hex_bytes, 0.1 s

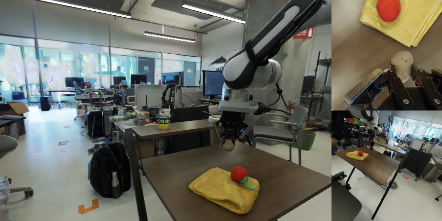R 249 235 598, -3 100 0, -98 -3 19, 32. Camera 345, 0 17 98, 100 -2 0

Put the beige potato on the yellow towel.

8848667F87FE7FF7D7FED
